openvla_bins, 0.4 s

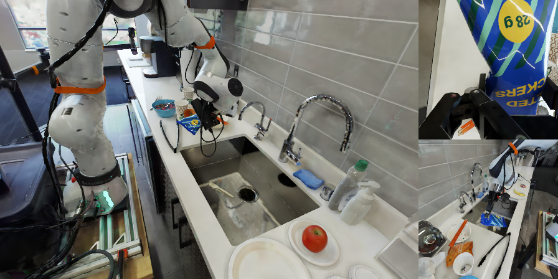R -24 -111 1035, -35 22 91, -47 -88 4, 64. Camera 810, 5 -83 -56

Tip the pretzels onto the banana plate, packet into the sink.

140 153 93 111 139 131 184
